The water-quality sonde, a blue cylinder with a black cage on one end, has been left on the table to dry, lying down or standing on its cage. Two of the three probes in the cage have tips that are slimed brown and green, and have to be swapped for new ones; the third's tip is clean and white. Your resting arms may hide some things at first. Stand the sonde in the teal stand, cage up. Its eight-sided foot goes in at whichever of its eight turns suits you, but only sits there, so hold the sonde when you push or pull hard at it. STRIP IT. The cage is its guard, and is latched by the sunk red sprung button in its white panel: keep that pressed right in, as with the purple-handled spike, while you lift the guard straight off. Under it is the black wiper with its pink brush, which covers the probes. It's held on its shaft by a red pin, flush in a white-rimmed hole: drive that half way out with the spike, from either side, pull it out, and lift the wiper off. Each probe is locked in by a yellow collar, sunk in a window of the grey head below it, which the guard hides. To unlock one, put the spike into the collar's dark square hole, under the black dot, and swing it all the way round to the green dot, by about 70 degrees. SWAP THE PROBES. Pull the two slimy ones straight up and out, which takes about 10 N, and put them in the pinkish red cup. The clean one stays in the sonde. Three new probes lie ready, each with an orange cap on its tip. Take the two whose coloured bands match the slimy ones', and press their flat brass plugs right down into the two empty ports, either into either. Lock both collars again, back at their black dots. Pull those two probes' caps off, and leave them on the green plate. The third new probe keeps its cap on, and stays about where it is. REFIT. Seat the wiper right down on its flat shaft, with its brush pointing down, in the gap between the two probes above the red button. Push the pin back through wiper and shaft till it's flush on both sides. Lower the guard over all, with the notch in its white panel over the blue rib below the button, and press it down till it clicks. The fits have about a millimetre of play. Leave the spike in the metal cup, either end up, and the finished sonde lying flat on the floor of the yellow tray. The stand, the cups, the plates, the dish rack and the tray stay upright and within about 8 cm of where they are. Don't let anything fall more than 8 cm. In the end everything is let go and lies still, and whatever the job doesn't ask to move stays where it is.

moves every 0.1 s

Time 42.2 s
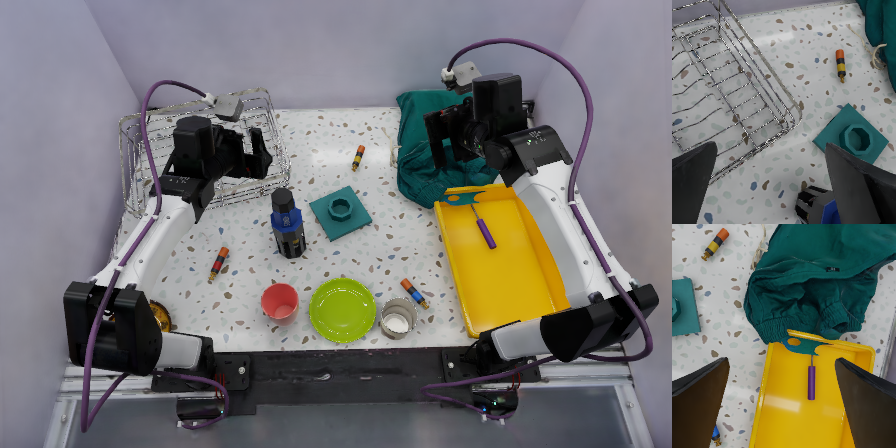C561 R558664390487562577594482530087 L454684398532544584595486471086

R485503499505497503500
R470506498510494506500
R468505498511493507500
R461498498514491509500
R460492499516491510500
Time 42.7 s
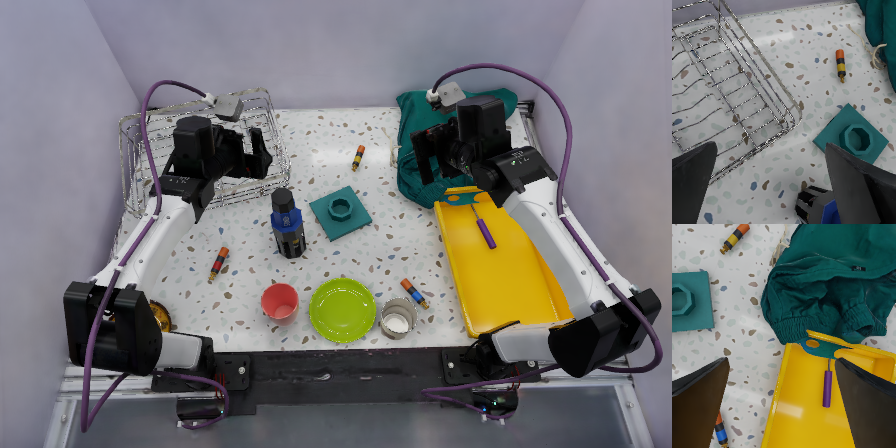C561 R550672387480560578592484536087 L454684398532544584595486471086

R462495498515492510500
R459499494513491510500
R458500494513491510500
R461499494512491510500
R459501493512490510500
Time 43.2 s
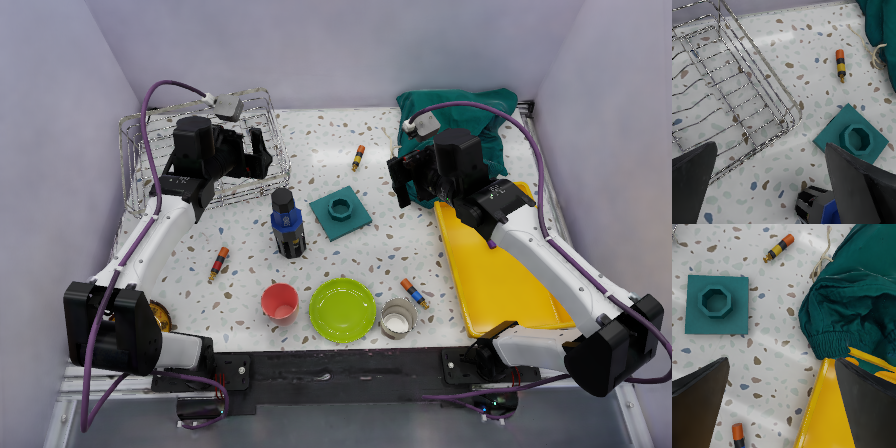C561 R537680381466553578588487546087 L454684398532544584595486471086

R459499494513490511500
R460498493512491511500
R458498492512490512500
R457497492512490513500
R460496492512491512500
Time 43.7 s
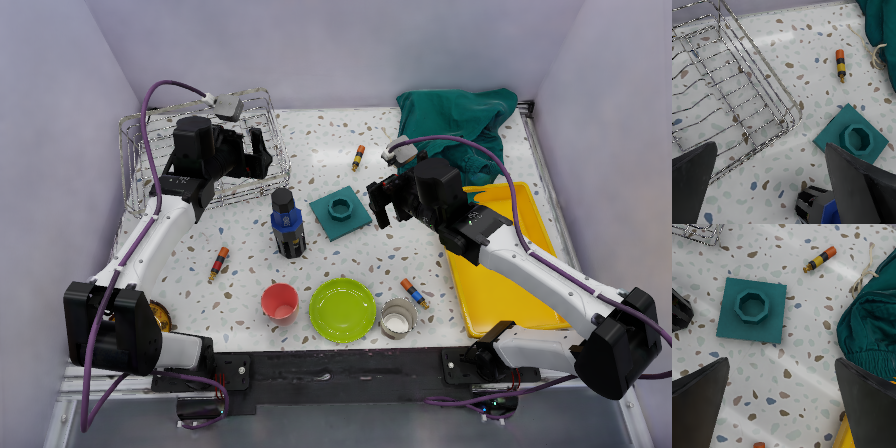C561 R525689375454546576582491556087 L454684398532544584595486471086

R458497490511490513500
R456496490511489514500
R459496491510490513500
R457500490509489513500
R455501489509489513500
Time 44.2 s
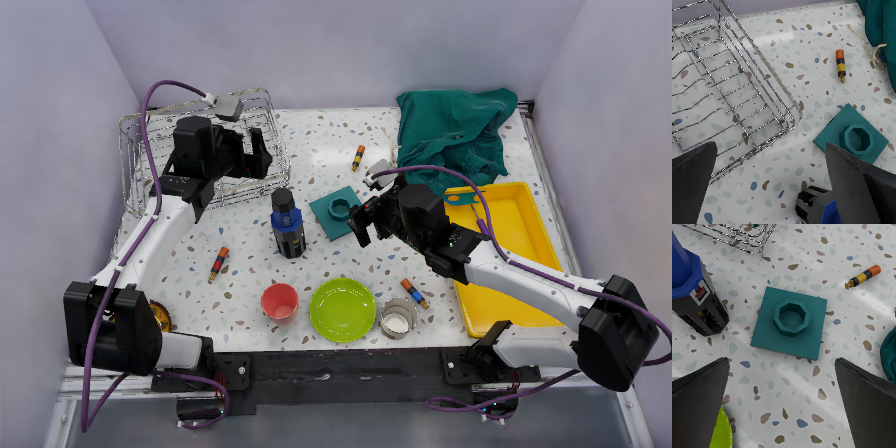C561 R513695370441537572576494565087 L454684398532544584595486471086

R458500489509489513500
R457501487508488513500
R456500486508488514500
R458498487508488514500
R458504486506488512500
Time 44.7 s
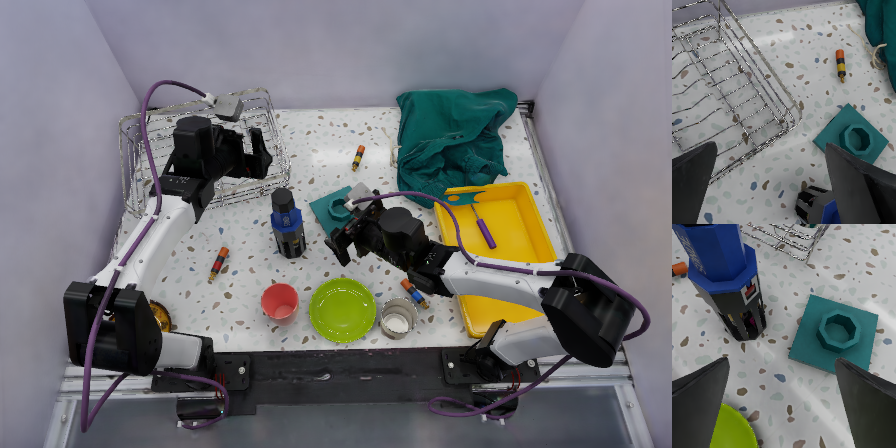C561 R500704364430531564567497575087 L454684398532544584595486471086

R461504488505489511500
R463503489505490510500
R470499491504492509500
R474495497504494507500
R476492502503496506500
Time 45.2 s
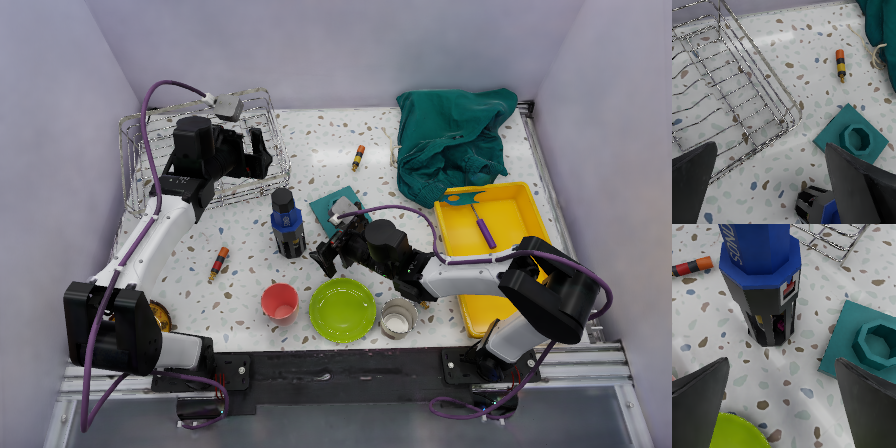C561 R491712361424529558560499580087 L454684398532544584595486471086

R477492505503497505500
R476489506503498505500
R475482506504498506500
R476480505504498506500
R478481505504498506500
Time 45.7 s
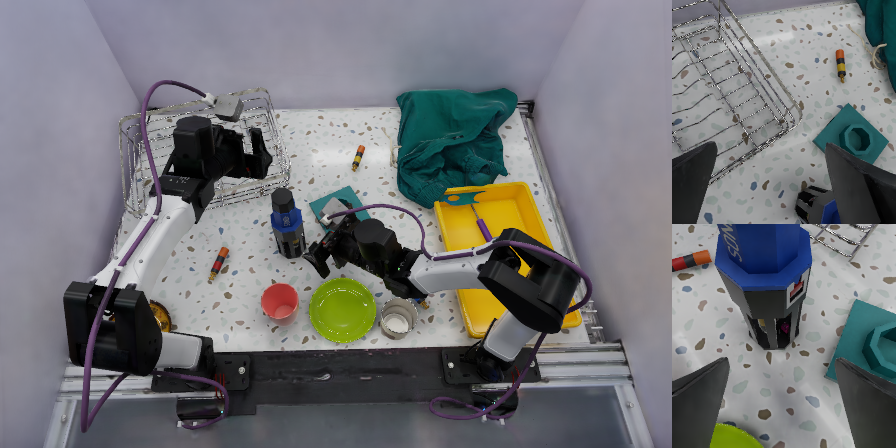C561 R488715363424532557559499580087 L454684398532544584595486471086

R479484506503498505500
R480486506503498505500
R482485505503499505500
R485484503503499505500
R486482502503499505500
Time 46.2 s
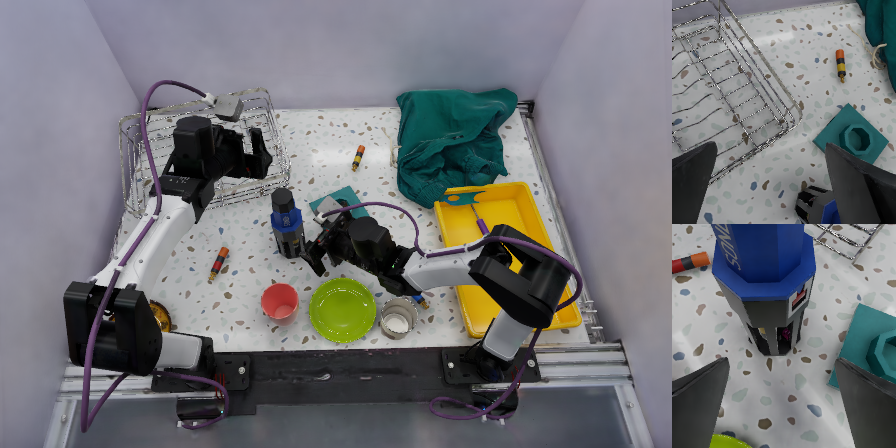C561 R486716364424533556559499580087 L454684398532544584595486471086

R486481502503499506500
R486482501503498506500
R487483501503498505500
R489485501503498505500
R492488501503499504500
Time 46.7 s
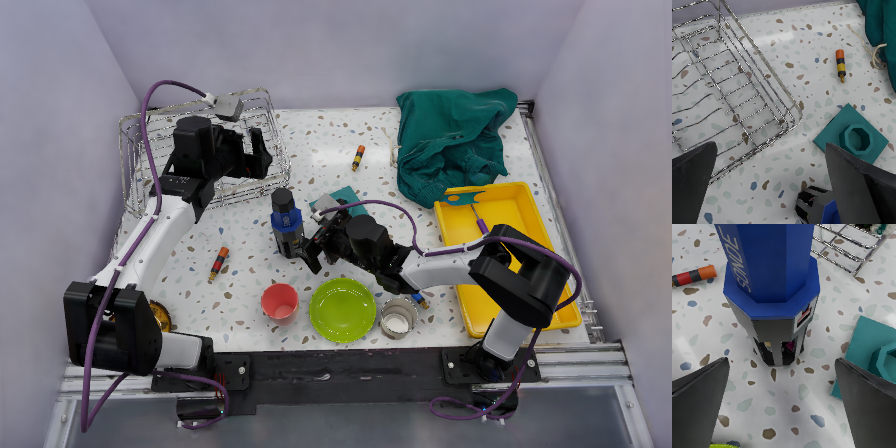C561 R483713364423529556559499581087 L454684398532544584595486471086

R496493500502499503500
R498497500
hold
hold
hold
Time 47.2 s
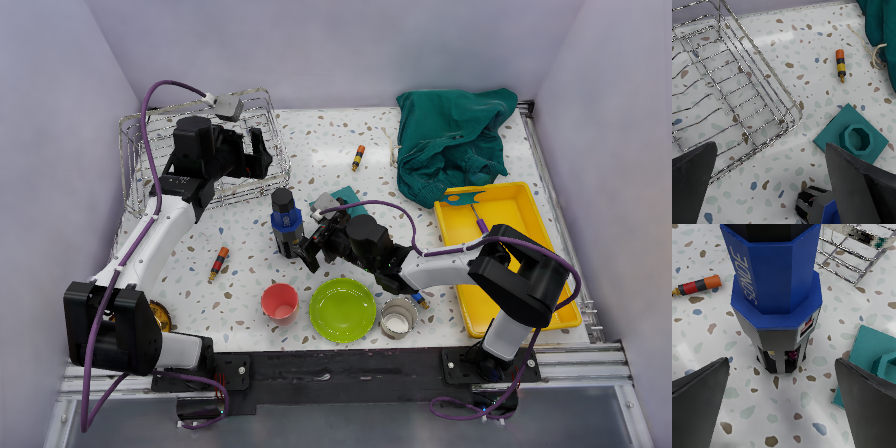C561 R482711364422526556558500581087 L454684398532544584595486471086

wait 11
R492503504499500498500
R484506508
R478505513
R480506512
R484505509498500497500
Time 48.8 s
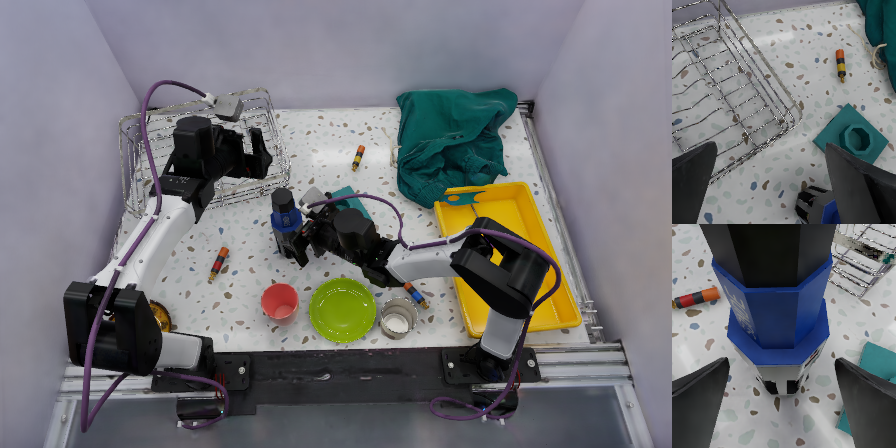C561 R476712368421526556558500581087 L454684398532544584595486471086

R487504507
R490503505
R492504504499500498500
R493505503
R493505503
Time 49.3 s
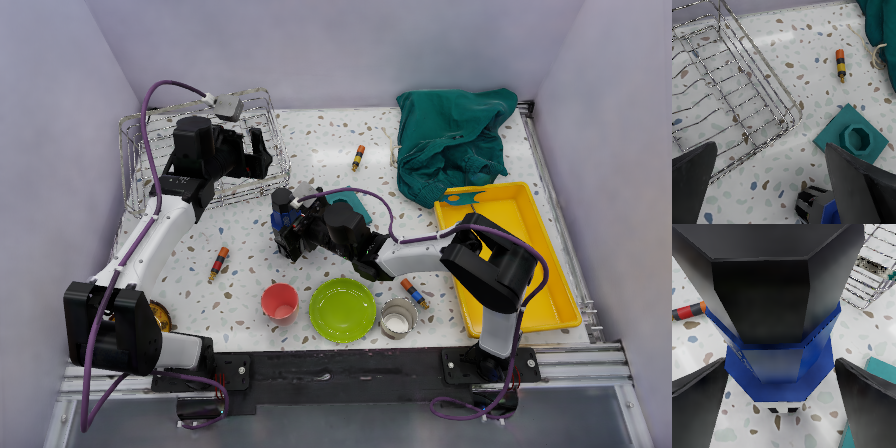C561 R471712371421526556558500581087 L454684398532544584595486471086

R493503504
R494503503
R496503501
R499504500
R500505499
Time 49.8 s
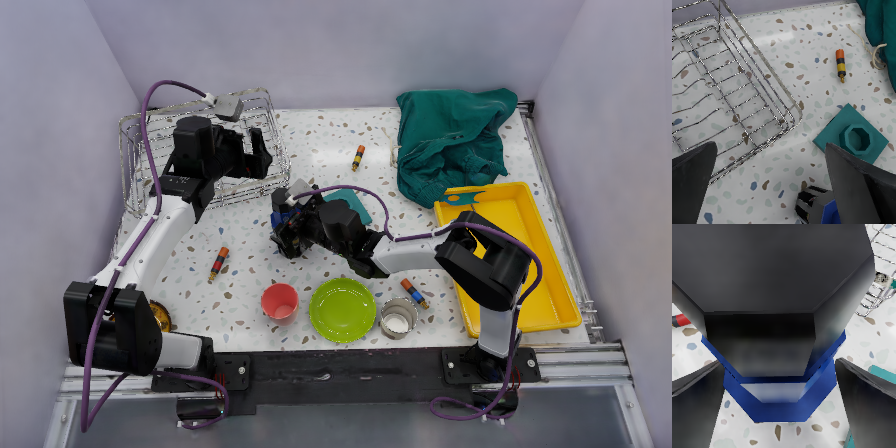C561 R470712372421526556558500581087 L454684398532544584595486471086

R500504499
R500503499
R500502499
hold
hold
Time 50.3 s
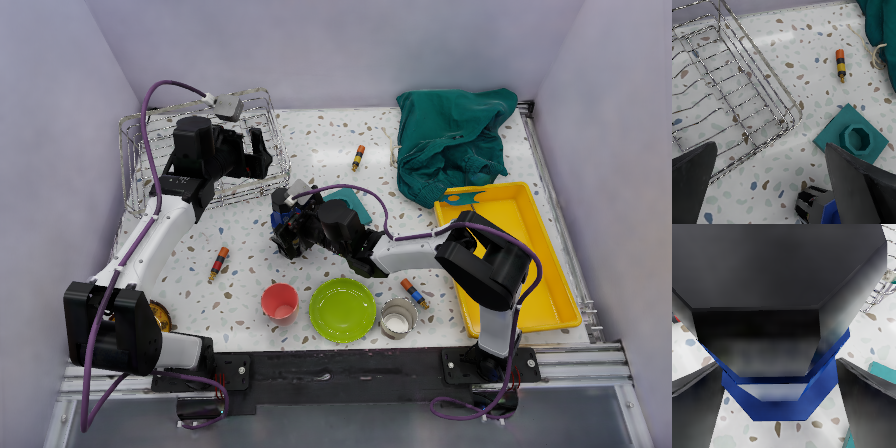C561 R470713372422528556558500581087 L454684398532544584595486471086

hold
hold
hold
R499499500501500501460
R499499500501500501460
R500499500501500501460
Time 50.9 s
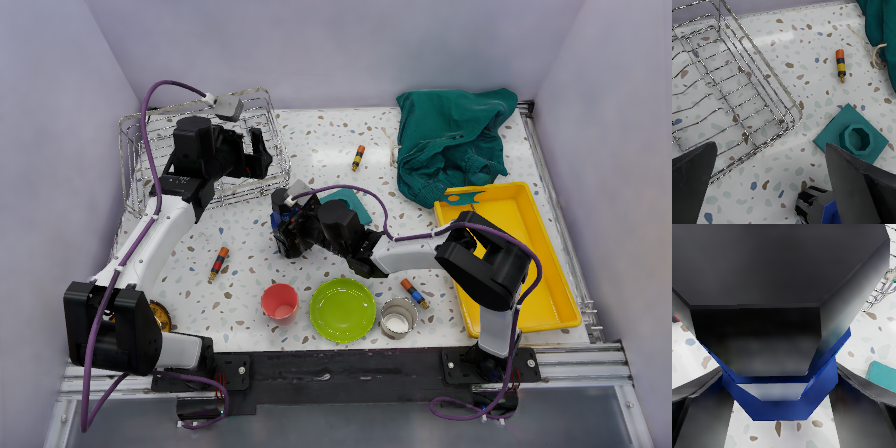C561 R470713372422529556558500581068 L454684398532544584595486471086

R500499500501500501460
R500499500501500501460
R500499500501500501460
R496482502504500506490
R492465505507500511490
R491455506509500514490
R489445507511500516490
R490439507510500515490
R490433507510500515490
R491425506510500514490
R491426507510500514490
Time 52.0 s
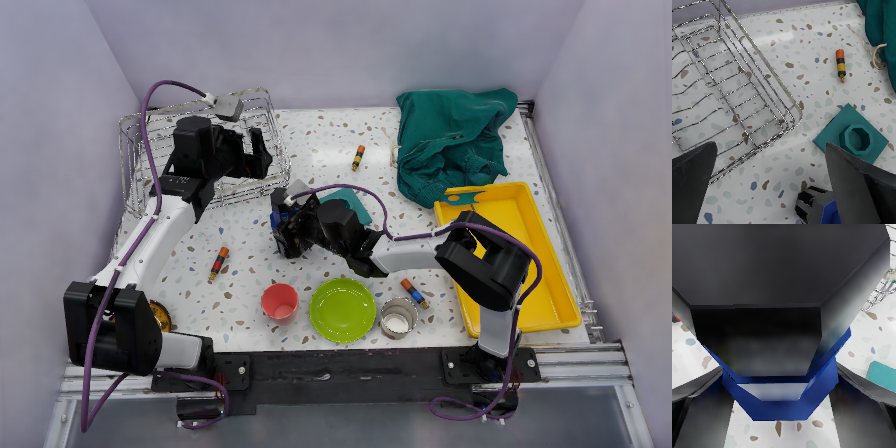C561 R470713372422530556558500581069 L454684398532544584595486471086

R491426506510500515490
R491427506511500516490
R491427507511500517490
R491426507511500517490
R491426507511500517490
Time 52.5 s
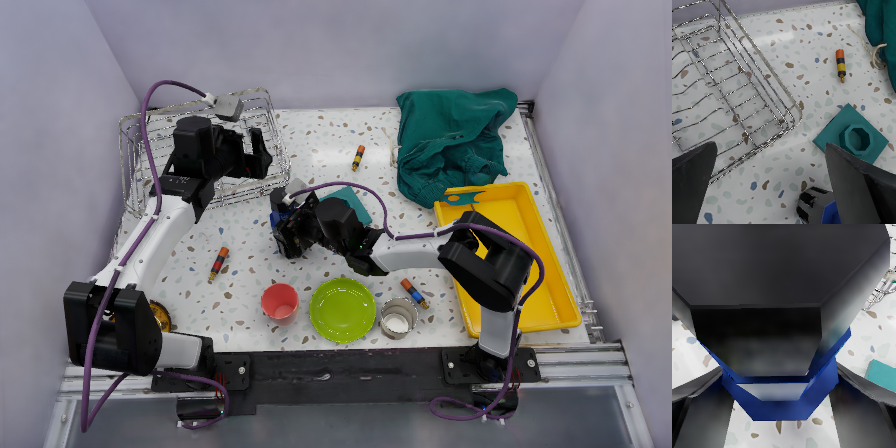C561 R469711372422530555558500581069 L454684398532544584595486471086

R491429507511500516490
R493431505510500514490
R496437504508500512490
R498447502506500509490
R499469501504500505490
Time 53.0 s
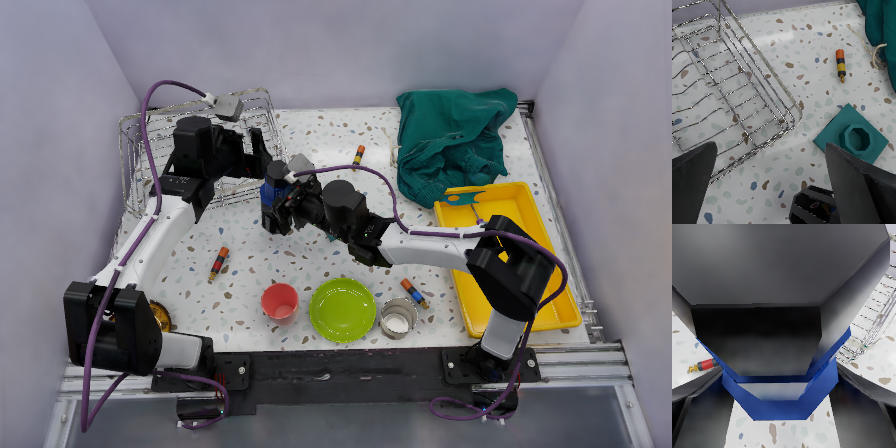C561 R467687374419511558558501581069 L454684399532544584595486472086

R500489500
R500502500
R500503500
R499502501
R499502501
R499502501
R499502501
R506512499499500492490
R513521497497500484490
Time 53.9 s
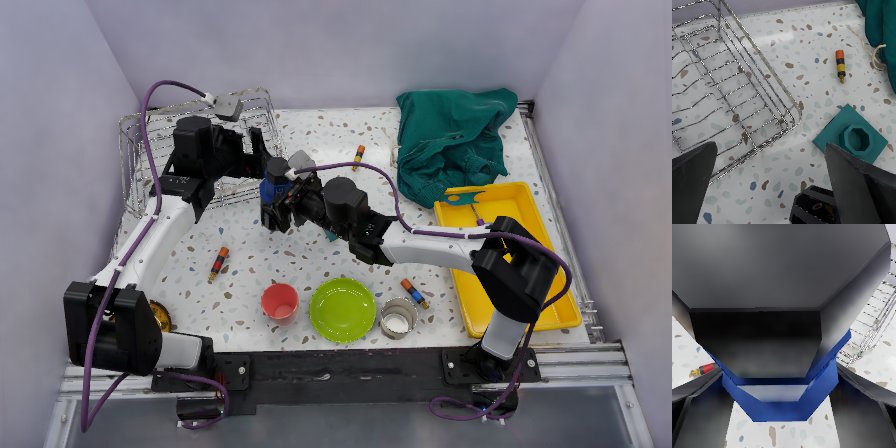C561 R467685374419511558558500581069 L454684398532544584595486472086

R520528495496501477490
R526530493495501473490
R529525493496500472490
R530521493496500472490
R532520493496500471490
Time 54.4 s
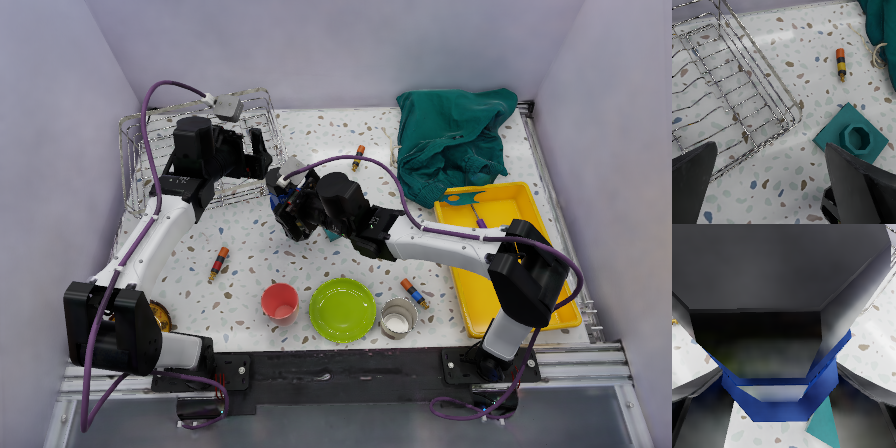C561 R473693372425536555554487583069 L454684398532544584595486472086

R534521494496500470490
R536523493496499469490
R537526492495498469490
R538527491494498468490
R539528491494497468490
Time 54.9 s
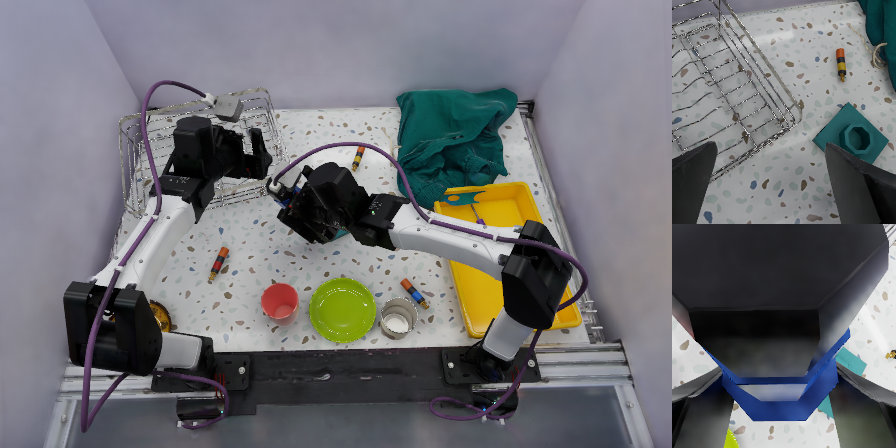C561 R481694370435556552545474585069 L454684398532544584595486472086

R540528492494497468490
R540532492493496467490
R542537491492496465490
R543541492491496464490
R544545491489495463490
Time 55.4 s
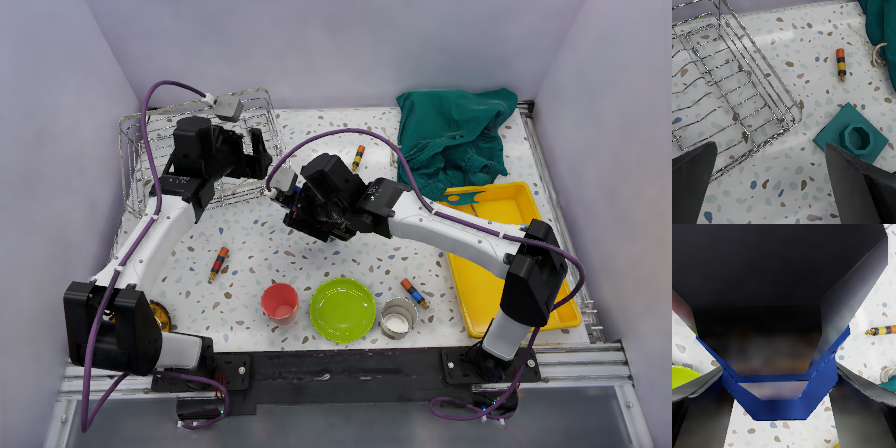C561 R487694368446569548533466588069 L454684398532544584595486472086

R546546490489495462490
R548545490488494462490
R550542490488494462490
R551541490487494462490
R552540489487493461490
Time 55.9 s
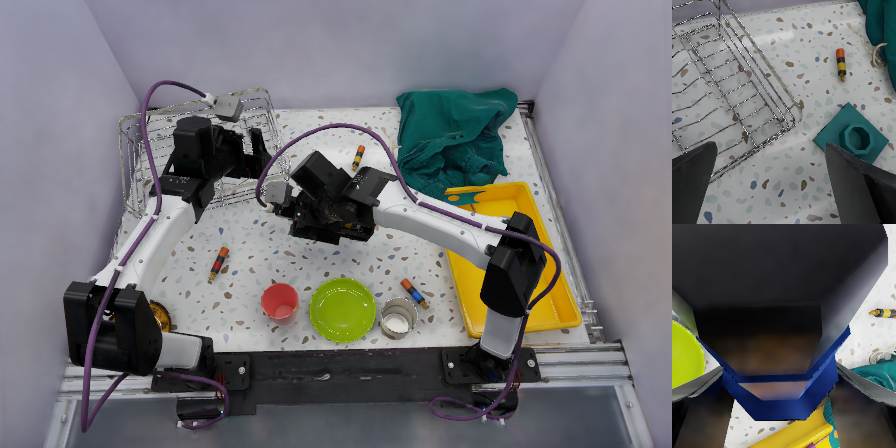C561 R493700367464585538513464592069 L454684398532544584595486472086

R554539488486493461490
R557539486485493460490
R559537485484492460490
R561536485484492459490
R563535485483491459490
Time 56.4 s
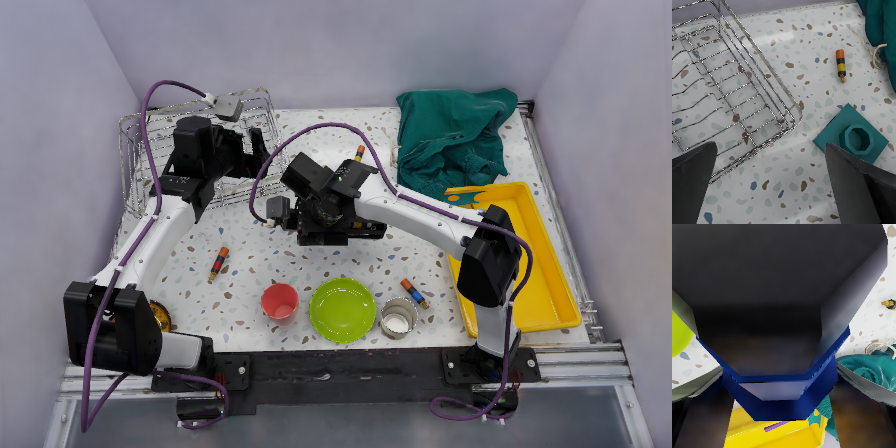C561 R498705366482594529493469595069 L454684398532544584595486472086

R564533484482491459490
R565532483481491459490
R566530482481491458490
R561531483481491460490
R557532485482492462490
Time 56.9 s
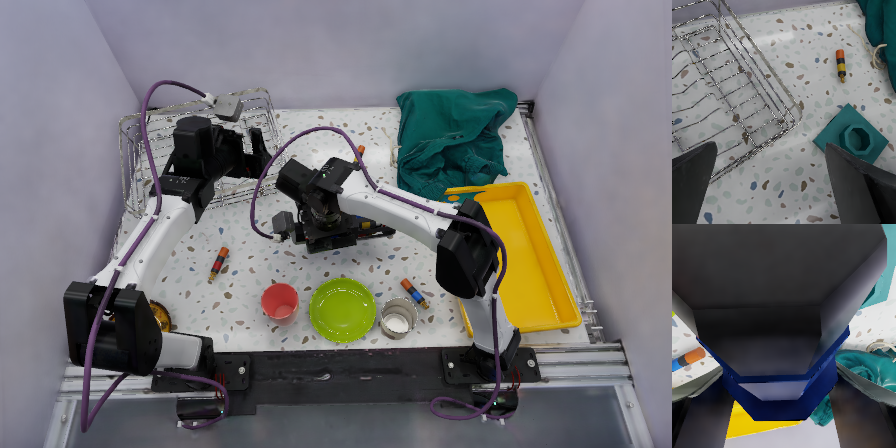C561 R504713366500598520476481595069 L454684398532544584595486472086

R552534486485495468490
R549534487488498473490
R549532487490500477490
R549530486491501478490
R551530483490502476490
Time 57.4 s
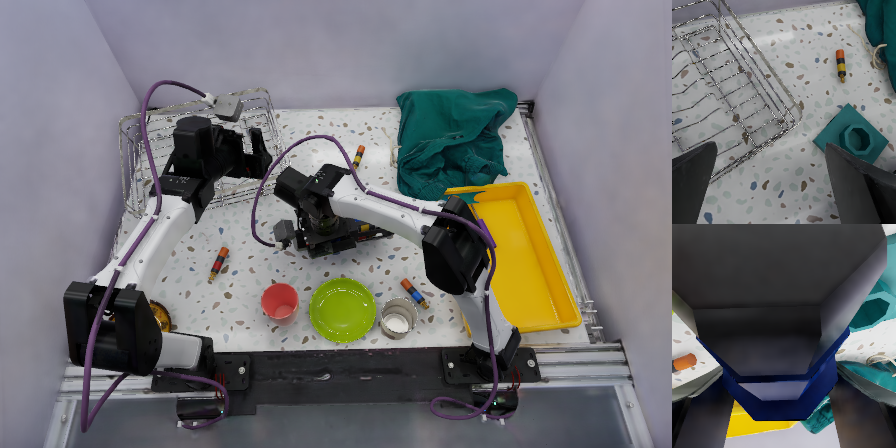C561 R504720368504598518472484595069 L454684398532544584595486472086

R552526481489502476490
R552524480489501475490
R554526479488501475490
R555527477488501474490
R556527477488501474490
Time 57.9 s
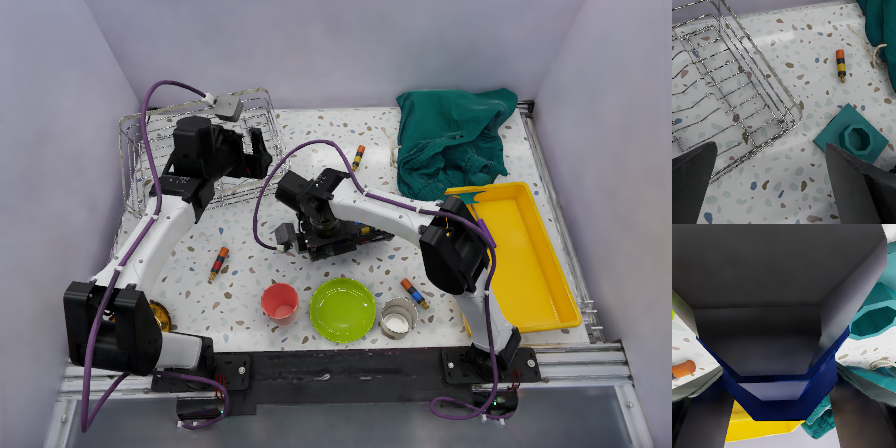C561 R504723367504598518472484595069 L454684398532544584595486472086

R555525478488502474490
R554522478488502474490
R553519479488502475490
R553519479488502475490
R553519479488502475490
R553519479488502474490
R553519479488502474490
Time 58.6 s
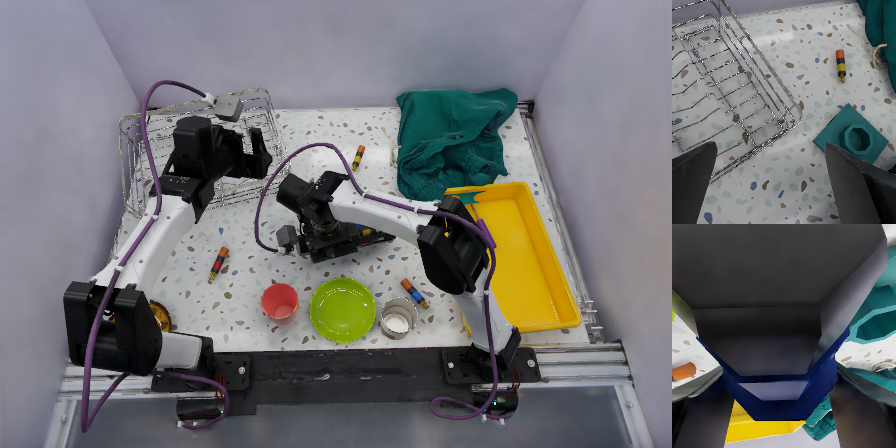C561 R506725367507598518472485595069 L454684398532544584595486472086

R552517479488501475490
R545510479489501479490
R536499480491500484490
R525491482493500488490
R520491484494499491490
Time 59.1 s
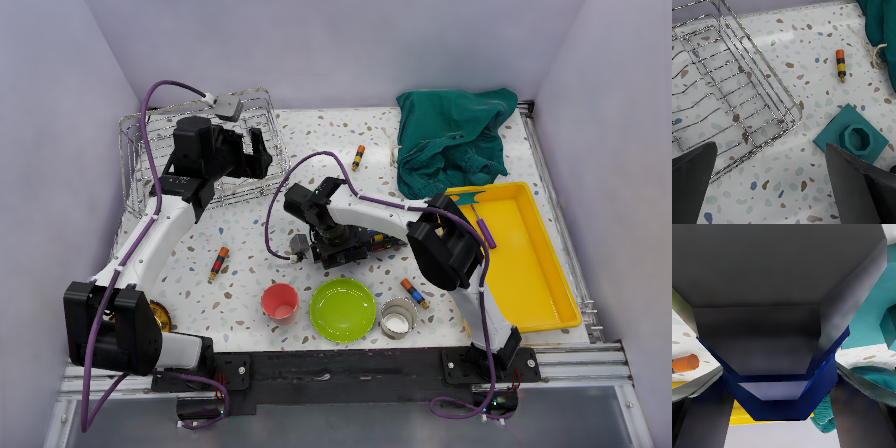C561 R514731366520597513472493596069 L454684398532544584595486472086

R518491485494500492490
R516492488495500493490
R513493489496500495490
R509494492497500496490
R506495494498500498490
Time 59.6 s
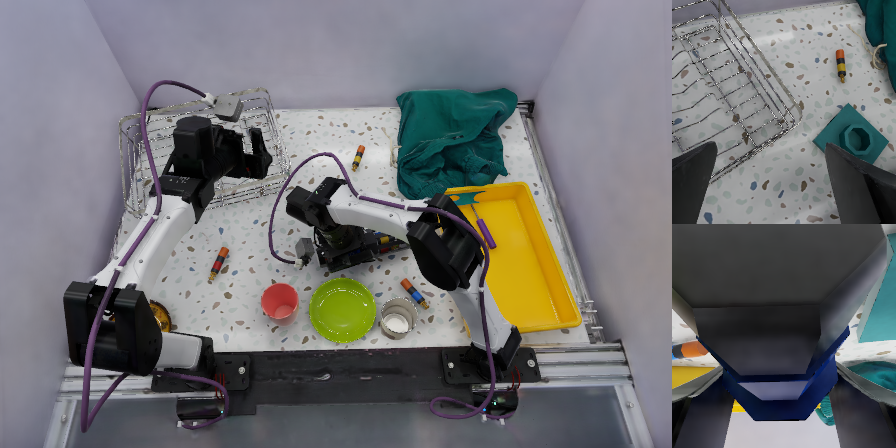C561 R517730364526596509472498596069 L454684398532544584595486472086

R503495497
R501496498
R499496499
R499497500
R499498500
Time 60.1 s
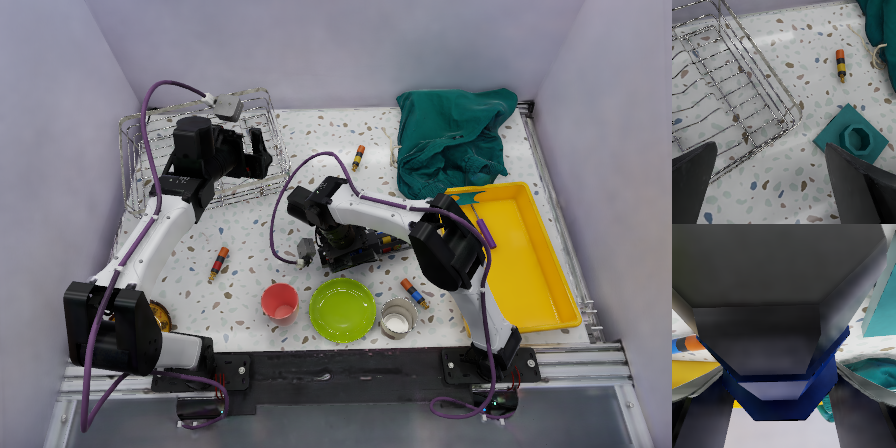C561 R518729363527596509472499596069 L454684398532544584595486472086

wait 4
R497506501
R496510502501500501490
R496510502
R496513502
R495514503
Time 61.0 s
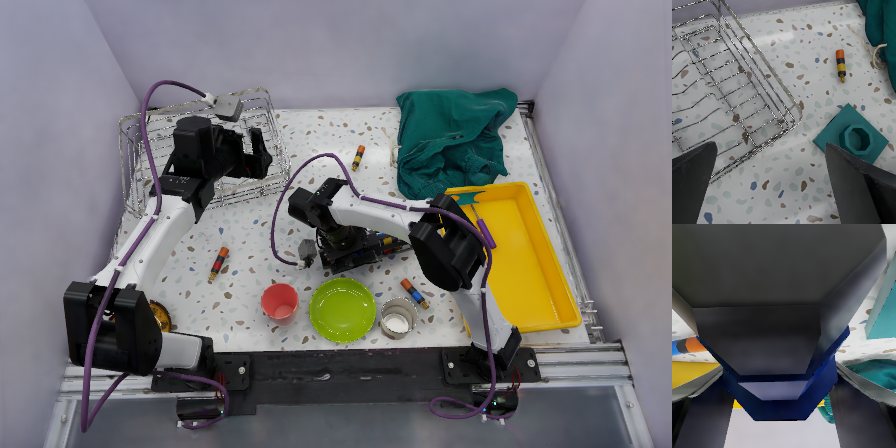C561 R519730363527596509472499596069 L454684398532544584595486472086

R494514504
R495515503
R496515502500500501490
R497516501
R497514501
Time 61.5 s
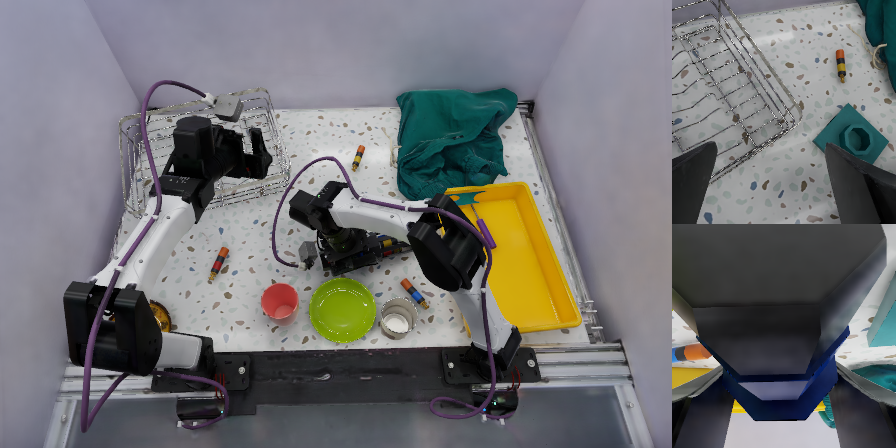C561 R519732362527596509472499596069 L454684398532544584595486472086

R496512502
R496511502
R496510503
R496510502
R496510502
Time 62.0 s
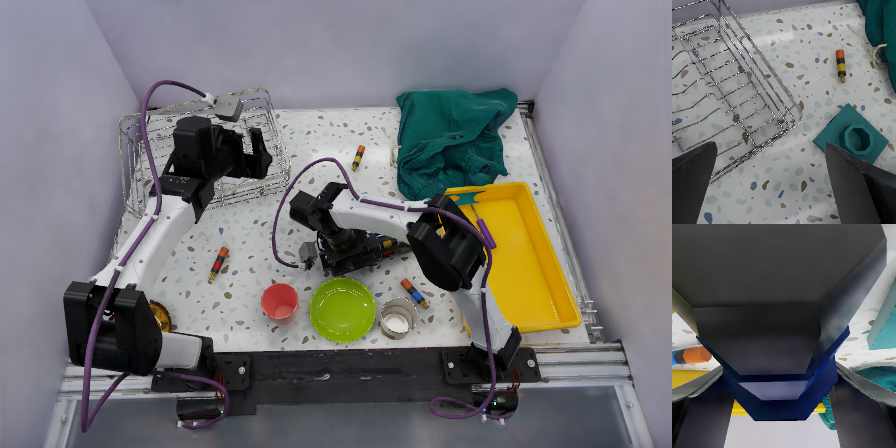C561 R519733363526596509472498596069 L454684398532544584595486472086

R497509502
R498509501
R499508500
R500506499
R500503499
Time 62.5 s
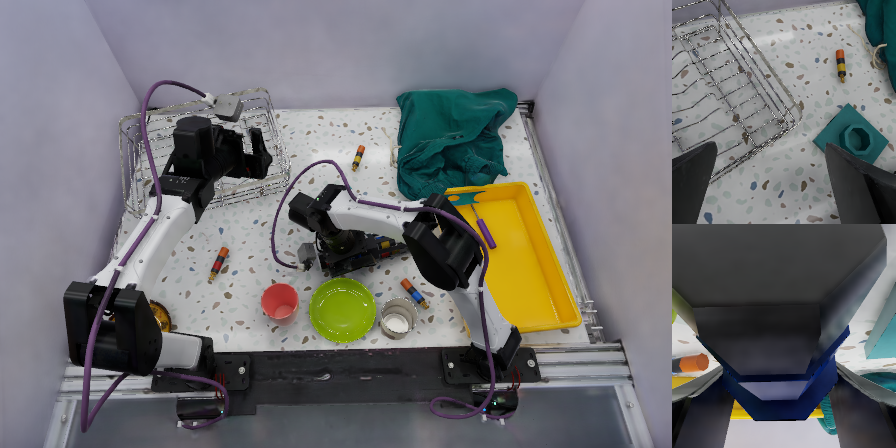C561 R518735363526596509472498596069 L454684398532544584595486472086

hold
hold
hold
R500500499499500499518
R500499499499500500518
R500499499499500500517
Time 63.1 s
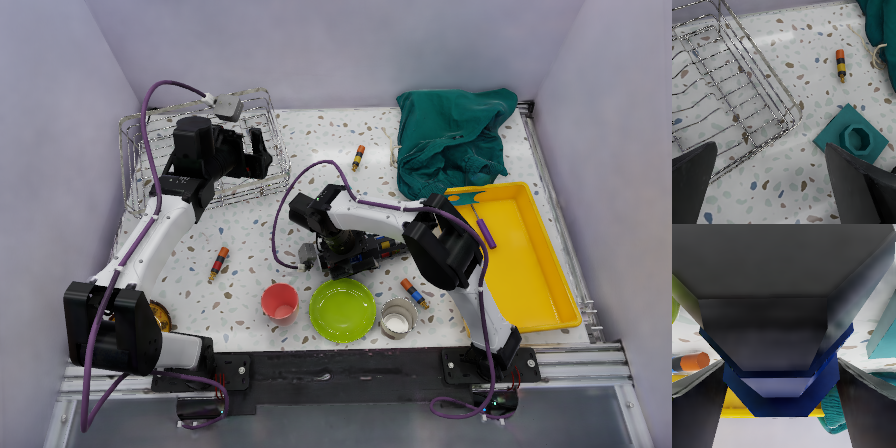C561 R518735363527596509472499596083 L454684398532544584595486472086

hold
R498500501
R497500501
R497500501
R503481497498500498500
R509462493496501495500
R506451493498503497500
